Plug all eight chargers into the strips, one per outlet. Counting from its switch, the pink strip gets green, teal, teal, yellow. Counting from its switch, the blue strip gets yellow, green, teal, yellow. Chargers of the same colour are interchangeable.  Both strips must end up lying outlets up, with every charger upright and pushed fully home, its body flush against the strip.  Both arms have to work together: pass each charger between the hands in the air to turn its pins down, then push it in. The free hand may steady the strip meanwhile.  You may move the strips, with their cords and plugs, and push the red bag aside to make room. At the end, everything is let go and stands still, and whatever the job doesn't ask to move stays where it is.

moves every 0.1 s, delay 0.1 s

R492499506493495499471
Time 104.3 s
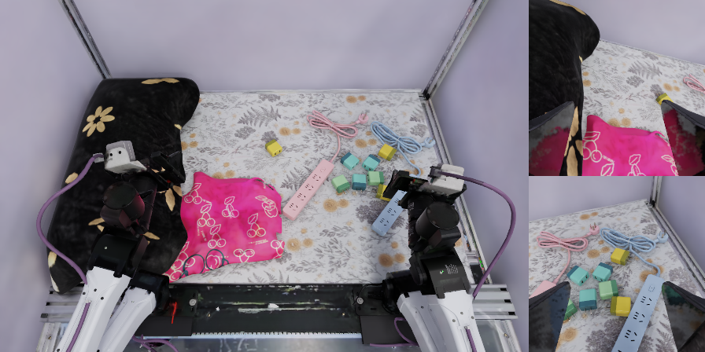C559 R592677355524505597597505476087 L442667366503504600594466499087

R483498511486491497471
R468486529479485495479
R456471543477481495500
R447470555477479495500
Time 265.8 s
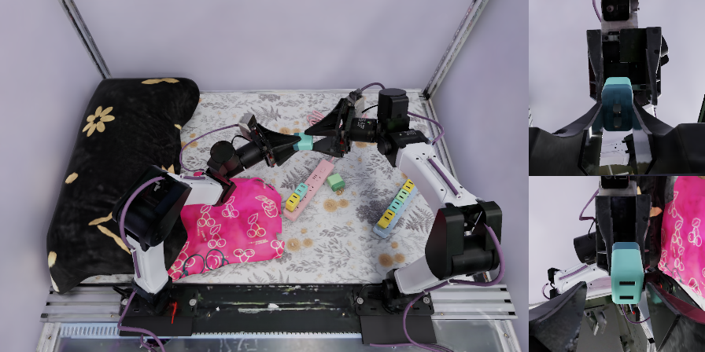C559 R529671379409525532525597496057 L525675380588480543476403505027

R500510505
R500507503
R500503502
hold
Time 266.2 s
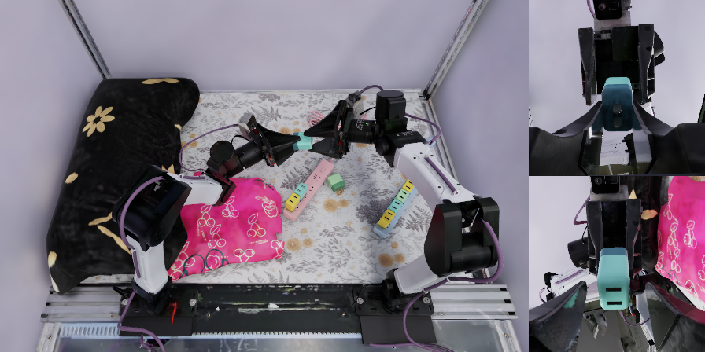C559 R529674380409526533526596494057 L525675380588480543476403505027

hold
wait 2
R501499500500499499500
R501497501501497499500
R501497501501497499500
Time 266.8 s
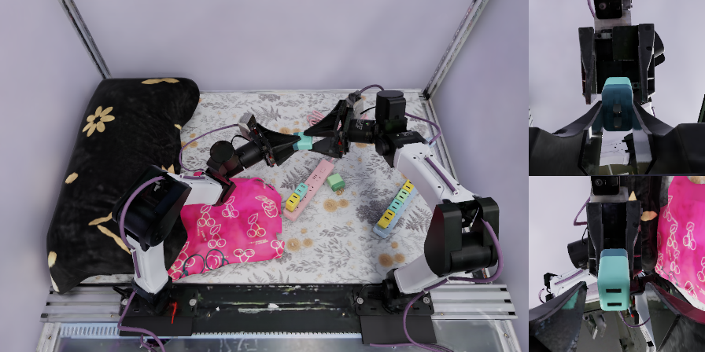C559 R529674380409526533526596495057 L525675380588480543476403505027

R501495500501497500500
R501492499502498500500
R501491498503498500500
R501491498503498500500
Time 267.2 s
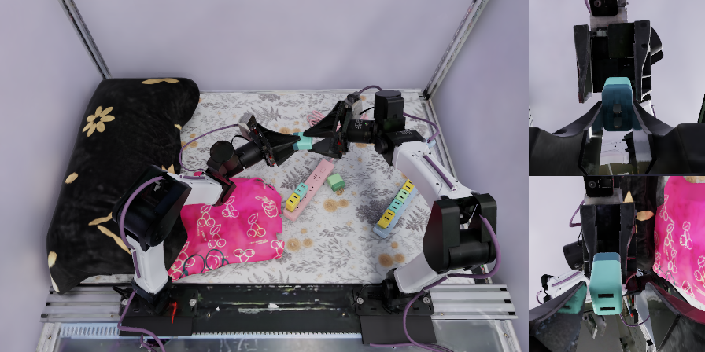C559 R529675381409528532527596493057 L525675380588480543476403505027

R501491498503498501500
R501491498502498501500
R501493498
R500494498
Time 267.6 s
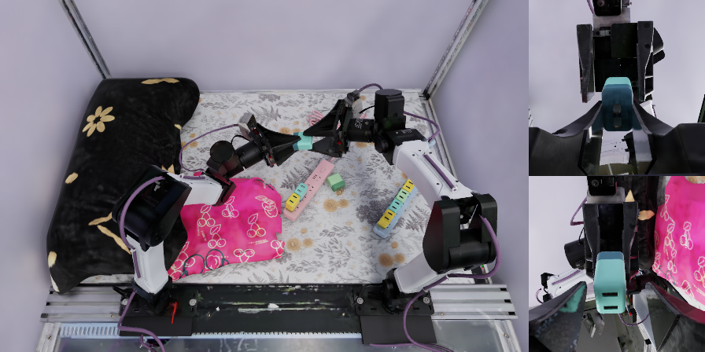C559 R529674381409527532527596495057 L525675380588480543476403505027

R500497498
hold
hold
hold
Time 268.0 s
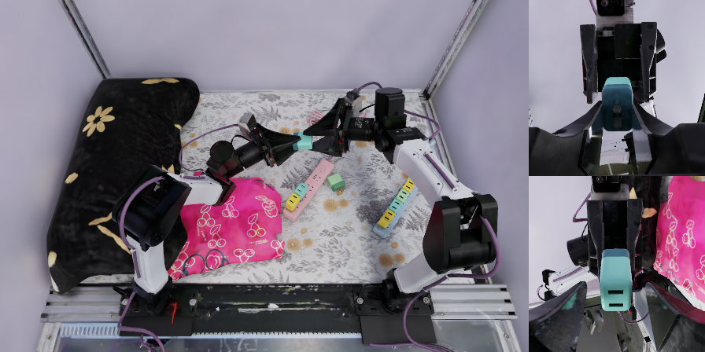C559 R529673380408526530527596496057 L525675380588480543476403505027

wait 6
R501499500
R502499500
R502499500
R502499500
hold
hold
hold
R500499500501501500460
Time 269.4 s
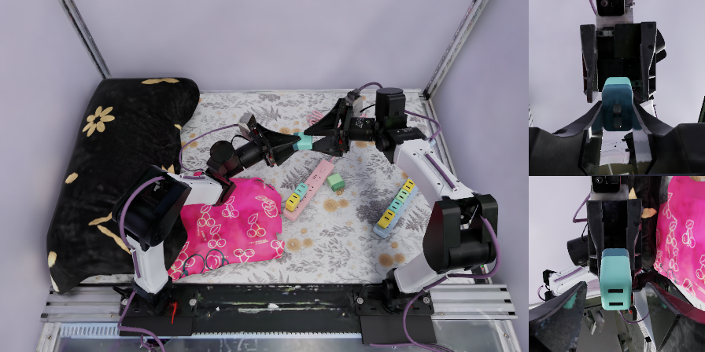C559 R530673381409527531527596496057 L525675380588480543476403505027

R500498500501500500460
R500499500501500500467
R499499500501500500486
R499499500501500500487
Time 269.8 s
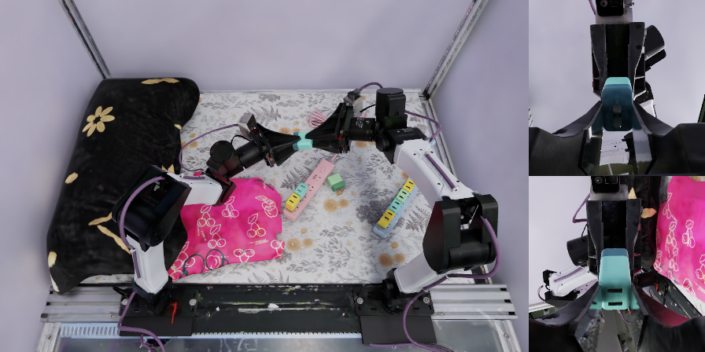C559 R530673381409527531527596496026 L525675380588480543476403505027

R499499500501500500487
L500501500500500500518
L499501500500500500518
R502502499499501499490 L495499494501501499516
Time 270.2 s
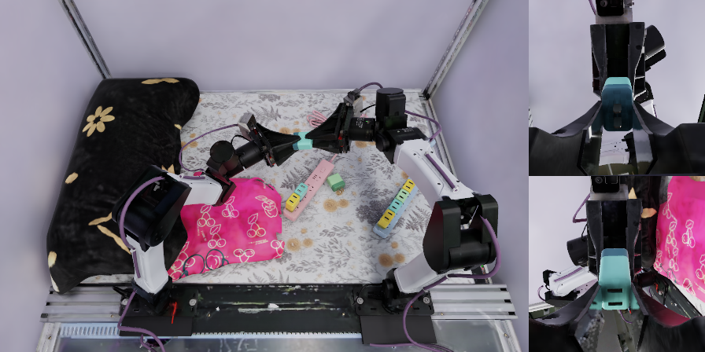C559 R530673380409527531527596496026 L525675380588480543476403505035

R504505498497502498490 L491497489503503498500
R510521507487511490490 L476501483502502498500
R515538516477520482490 L462504480502501498500
R516557522469527469490 L464504484501499499500
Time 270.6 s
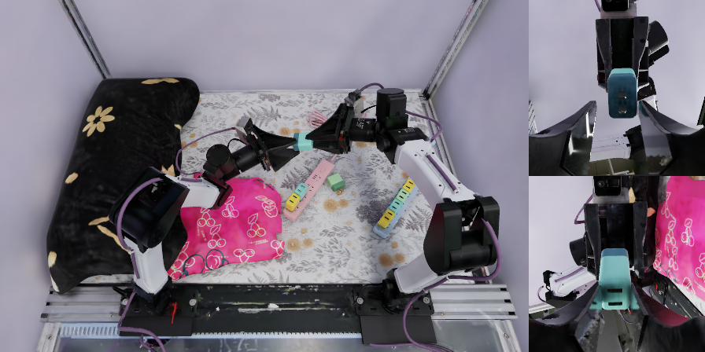C559 R531675381412533534531595489026 L519678377588482543478403506043

R514569524464530459490 L474500490501499498500
R517580515462529450490 L490495494
R522588501460527443490 L497496495500502498500
R538581485464525438490 L499497498
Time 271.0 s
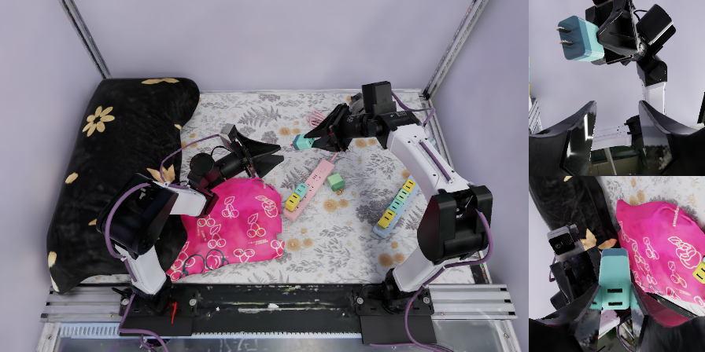C559 R532686387435565539552576461026 L513678375588482545478403504043

R550569476468522434490 L499497499
R544551479477515441490 L499497499
R533537486485509450490 L499498500
R517534491490503465490
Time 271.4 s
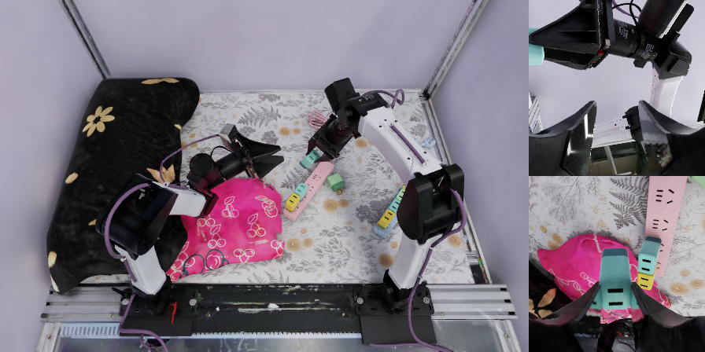C559 R537702385486596525574527439026 L513678374588482544477403505043

R506535494493501476490
R504532494494501484490
R505527495494502488490
R506522495495502490490
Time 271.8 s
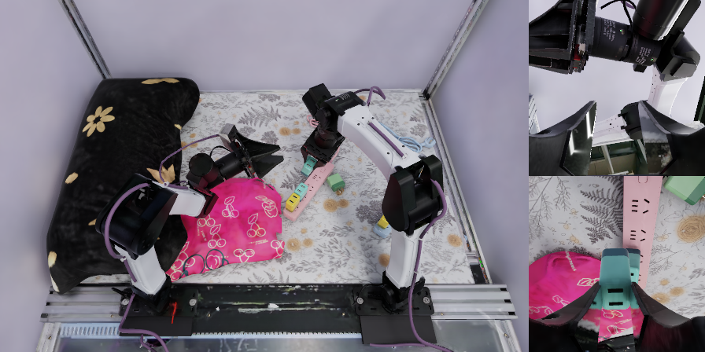C559 R536707383499598522579514440026 L512677374588481544476403505043

R508519496496503491490
R508518496496503492490
R508518496496503492490 L500502501
R508518496495503492490
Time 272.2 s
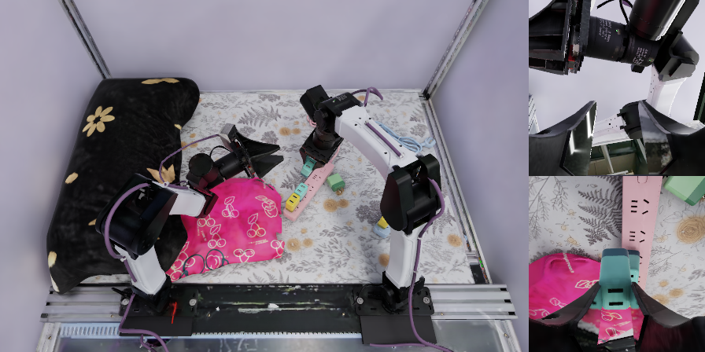C559 R536708383500598522579513440026 L512677374588480543476403505043

R508518496495503492490
R508518496496503492490
R507515495496502493490
R506509495497501495490
R505505495497501497490
